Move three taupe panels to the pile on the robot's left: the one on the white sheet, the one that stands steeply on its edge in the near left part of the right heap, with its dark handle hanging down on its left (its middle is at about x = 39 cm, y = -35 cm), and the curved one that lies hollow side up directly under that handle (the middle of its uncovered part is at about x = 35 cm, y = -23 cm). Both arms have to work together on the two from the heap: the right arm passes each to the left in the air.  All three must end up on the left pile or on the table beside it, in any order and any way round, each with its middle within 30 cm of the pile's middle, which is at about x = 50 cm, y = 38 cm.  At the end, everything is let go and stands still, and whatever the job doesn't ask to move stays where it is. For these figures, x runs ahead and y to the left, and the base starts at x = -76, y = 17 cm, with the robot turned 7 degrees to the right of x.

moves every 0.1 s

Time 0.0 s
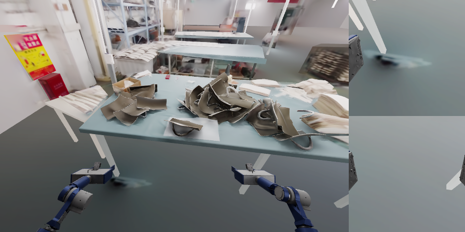C538 R599687367498567574600502500087e603637237 L403685367497565576600502502086e400637236 E500537

R503494502501499498500 L505495498500503502500 B500500498
R505488503502498496500 L509493495500504504500
R509481505503496493493 L517487492501508506493
R512475506504495490493 L523482489501511508493
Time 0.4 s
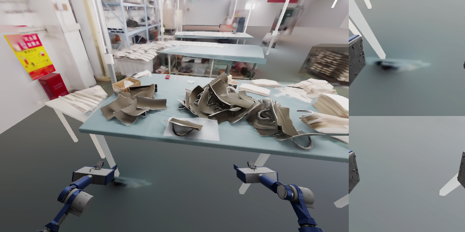C538 R602681369500565576600494505082e607636238 L410678365501563578599509491082e399637234 E500537

R514470508505494488492 L526478488502513509492
R516467509506494487493 L529475487502514510493
R517466509506494487491 L529475487501514510491
R516466509505493487493 L528476488501514510493
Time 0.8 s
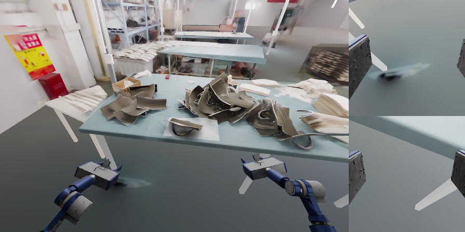C538 R609667373504558582595473514071e615634239 L423667360509561579592524470071e394636233 E500537

R516466510506493487492 L528476488502514511492
R516466510506493487493 L528474489502514510493
R516465509505493487491 L528474489502514510492
R516465509506494487493 L529474489502514511494
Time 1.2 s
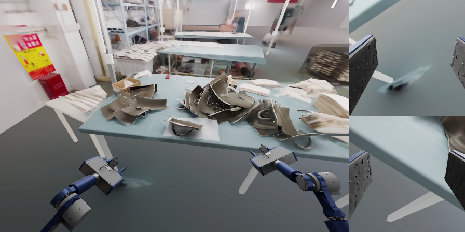C538 R616652377506550587586453521060e627630241 L437655354518561577578539451060e390635236 E500537

R516466509506494486491 L528474489502513511492
R516466509506493487493 L528474490503513510493
R514470508505494489493 L526476491502513509492
R512474506504495490495 L524478492501512508494
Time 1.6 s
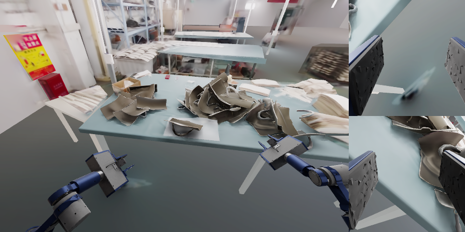C538 R624639381507541591573436524050e638624243 L449644349525561575559552438050e389635245 E500537

R508481505503496493500 L516484495502508506500
R506487503502497495500 L510490497501504504500
R502494501 L504496499
hold
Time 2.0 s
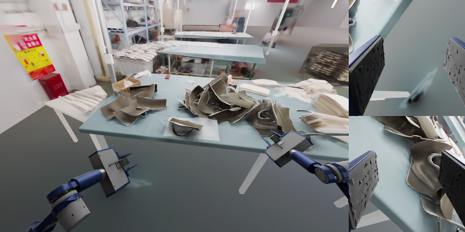C538 R626633382506538592568431524049e643620244 L453640347527561574552555435049e390634250 E500537

L499501502
L498502502
L498502501
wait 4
B505501500
B510502500
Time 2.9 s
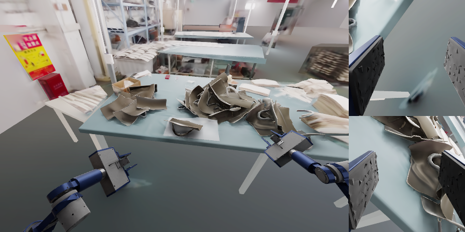C538 R626633383506538592568431524049e643620244 L453639347527561574552555435049e390634251 E500537

B514503500
B517504500
B518505500
B518505500
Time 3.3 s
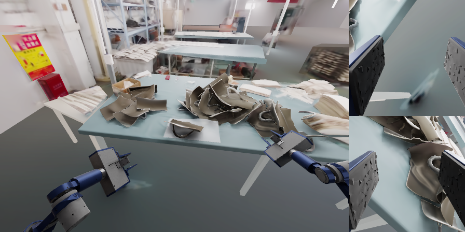C538 R627639381506538592568431524049e644626242 L455645346527561574552555435049e392640249 E500537

B519505500
B519505500
B519505500
B519505500
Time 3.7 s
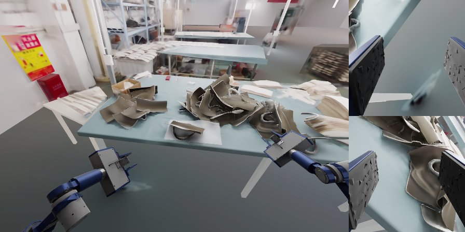C537 R625635384507538592568431524049e641622246 L452641350528561574552555435049e388636254 E500537

B519505500
B518505500
B518505500
B518504500
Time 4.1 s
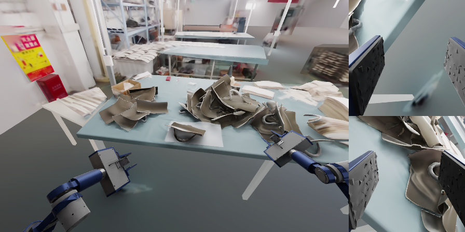C538 R622633383506538592568431524049e638620245 L449639349527561574552555435049e386634252 E500537

B518504500
B519504500
B519505500
B519505500
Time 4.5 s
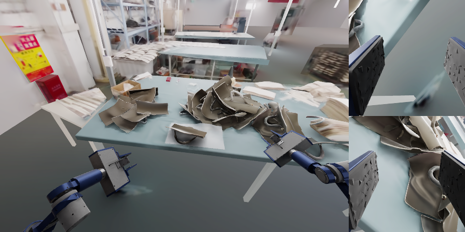C538 R627634384507538592568431524049e643621245 L454640349528561574552555435049e390634253 E500537

B519505500
B519505500
B518505500
B518505500
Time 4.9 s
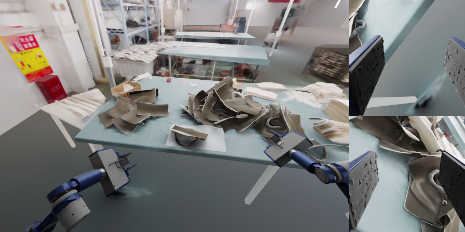C538 R626633382508538592568431523049e641620243 L453639350528561574551555434049e388634254 E500537

B518505500
B519505500
B519505500
B519505500
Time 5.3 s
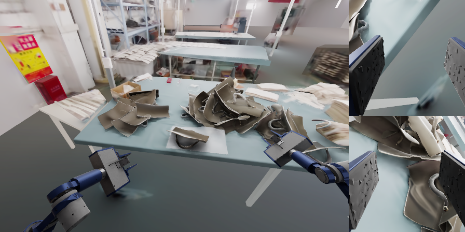C537 R624635386506538592568431524049e641622247 L451641350527561574553555435049e388635253 E500537

B519505500
B518505500
B518505500
B518505500
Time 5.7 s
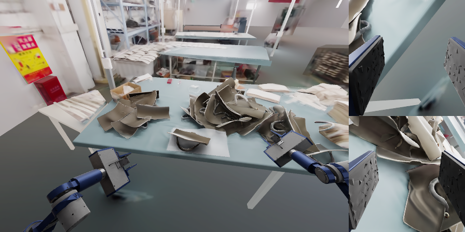C538 R624635382507538592568431524049e640622243 L452641348528561574552555435049e388635252 E500537

B519504500
B519504500
B519505500
B519505500
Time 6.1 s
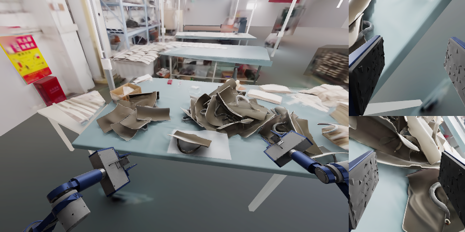C538 R626634381507538592568431524049e642621242 L453640348528561574552555435049e389635252 E500537

B518505500
B518505500
B518505500
B519505500
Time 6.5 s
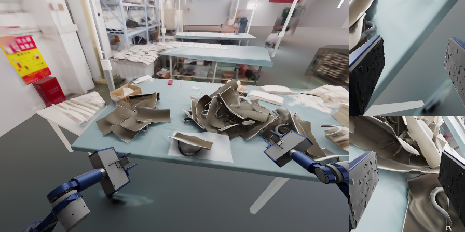C538 R625636384505538592568431525049e644623246 L453642347526561575553555436049e391636250 E500537

B519505500
B519505500
B519505500
B518505500
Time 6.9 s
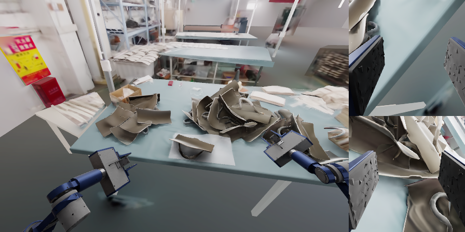C538 R626636384506538592568431524049e643623245 L454642349527561574552555435049e390637252 E500537

B518505500
B518504500
B519504500
B519504500
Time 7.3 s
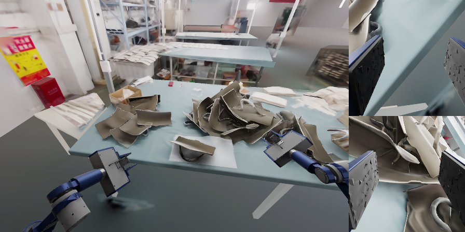C538 R629634385506538592568431524049e646621247 L457640350527561574552555435049e394634253 E500537

B519505500
B519505500
B519505500
B518505500
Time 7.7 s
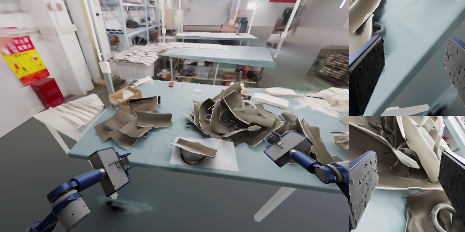C538 R624636384506538592568431524049e640623245 L451642349527561574552555435049e388637253 E500537

B518505500
B518505500
B518505500
B519505500
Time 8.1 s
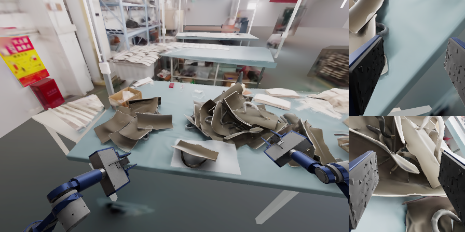C538 R624637384506538592568431524049e641624245 L452643349527561574552555435049e389638252 E500537

B519505500
B519505500
B519505500
B519505500
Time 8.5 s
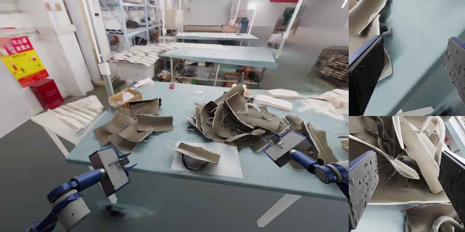C538 R625636383507538592568431524049e641623244 L452642350528561574552555435049e388637254 E500537

B518505500
B518505500
B518505500
B519504500
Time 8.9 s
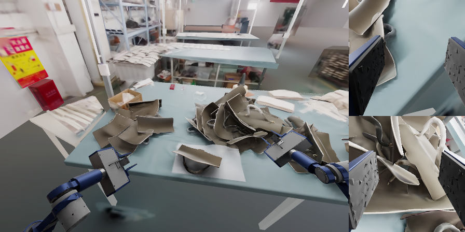C538 R628636385507538592568431524049e644624247 L455643351528561574552555435049e392637255 E500537

B519504500
B519504500
B519505500
B518505500
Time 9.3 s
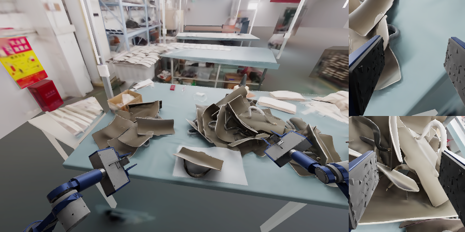C538 R625635384506538592568431524049e642622245 L452641348527561574553555435049e389635251 E500537

B518505500
B518505500
B519505500
B519505500
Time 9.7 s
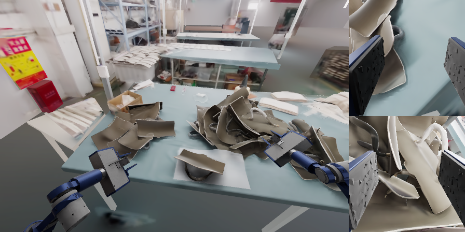C538 R624635384507538592568431524049e640623245 L451642349528561574552555435049e388636253 E500537

B519505500
B519505500
B518505500
B518505500
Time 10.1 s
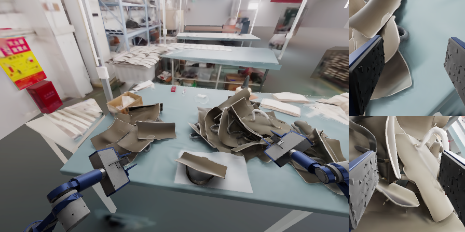C537 R624635384507538592568431524049e640622245 L451641349527561574552555435049e387636253 E500537

B518505500
B519505500
B519505500
B519505500
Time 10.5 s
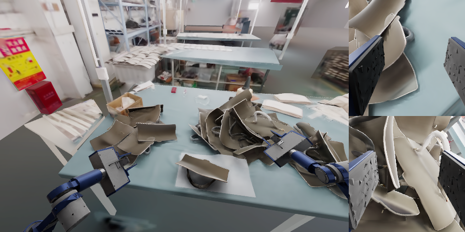C537 R628635379506538592568431524049e644622240 L455641344527561574552555435049e392636247 E500537

B519505500
B518504500
B518504500
B518505500
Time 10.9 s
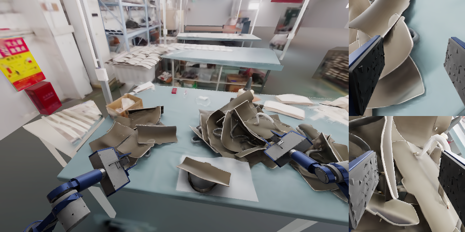C538 R623635384506538592568431524049e640622246 L450641349527561574552555435049e387636253 E500537

B519505500
B519505500
B519505500
B519505500
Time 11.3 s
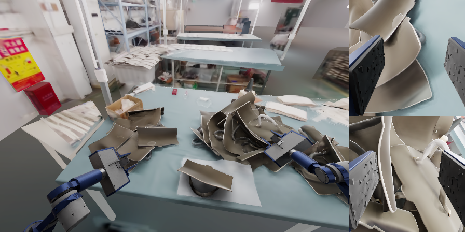C537 R624634385507538592568431524049e640621247 L451640351528561574552555435049e388634255 E500537

B518505500
B518505500
B518505500
B519505500
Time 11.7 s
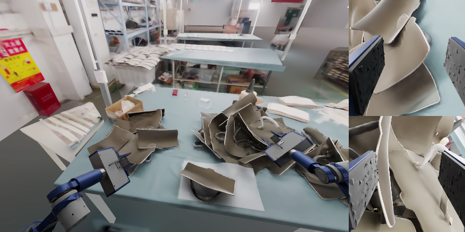C537 R624633385506538592568431525049e641621247 L451640350527561574553555435049e389634253 E500537

B519505500
B519505500
B519505500
B518504500
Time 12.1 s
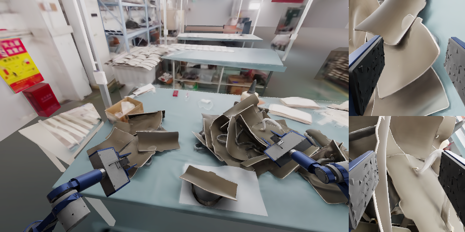C537 R626632384506538592568431524049e643619245 L453638349527561574552555435049e390633252 E500537

B518504500
B518504500
B519505500
B519505500
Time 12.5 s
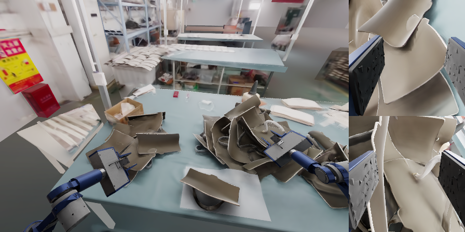C538 R625635382507538592568431524049e640622243 L452641348528561574552555435049e388636252 E500537

B519505500
B514504500
B509503500
hold
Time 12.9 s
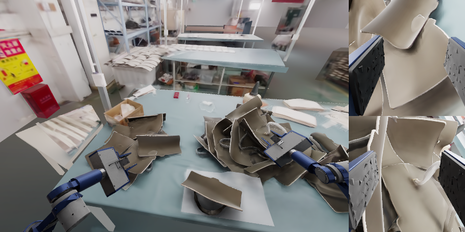C538 R627636382507538592568431524049e644623243 L455642347528561574552555435049e391637251 E500537

hold
hold
hold
L504502500500502501500e499500500
L513507499500507503500e500500500
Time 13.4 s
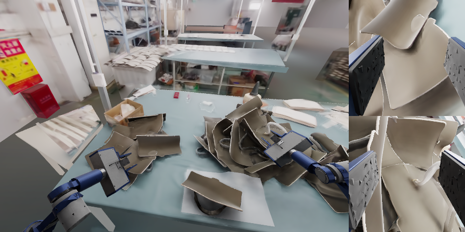C538 R628636382507538592568431524049e644623243 L456643347529562573549556434049e391637251 E500537

L524512496501512504500e502500500
L535517493501517504500e503501500
L543522491501521505500e504501502
L548524488501524505500e505501503
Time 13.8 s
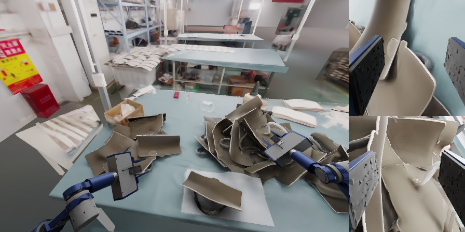C538 R628636382507538592568431524049e644623243 L469650344541563566529560425049e392637251 E500537

L550525484502525504500e506501503
L550525482503525502500e505501502
L548522481504524501500e506501502
L545519481505522499500e506501502
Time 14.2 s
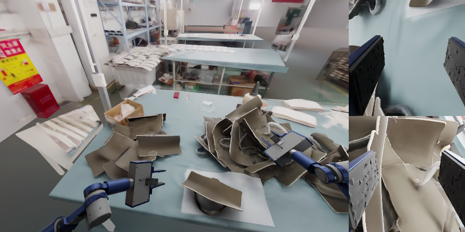C538 R628636382507538592568431524049e644623243 L493661336563562548493566425049e395637253 E500537

L541517482505520498500e505501502
L535514485505517497500e505500502
L528510488505513496500e504500501
L521508491504509497500e503500501
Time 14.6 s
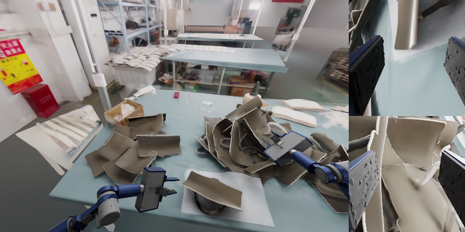C538 R628636382507538592568431524049e644623243 L507667330575555536479572434049e397637254 E500537

L515505494503507498500e503500501
L508502497502504498500e502500501
L503501499e500500500
hold
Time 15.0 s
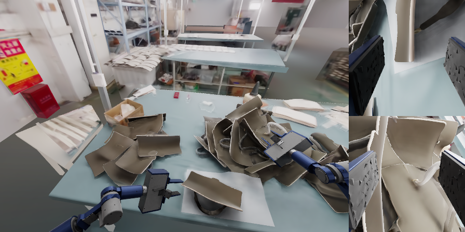C538 R628636382507538592568431524049e644623243 L511668328578553534477574437049e398637254 E500537

hold
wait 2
L505503502500500501493
L509506504500500501493
L510507506
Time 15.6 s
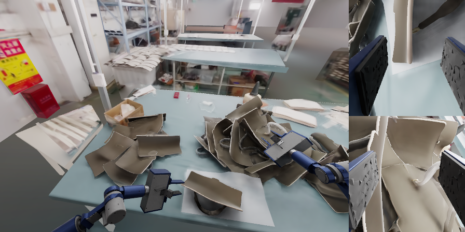C538 R628636382507538592568431524049e644623243 L512670330578554534477574436043e401638255 E500537

L507505504
L507504503500500500493e512502497
L509506504500500500493e515502497
L511505506
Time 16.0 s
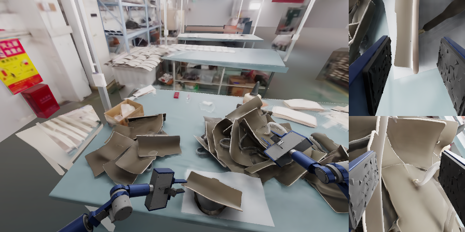C538 R628636382507538592568431524049e644623243 L516672332578553534477574437037e405638255 E500537

L511507505
L509506503
L508505504500500500495
L510506505500500500495
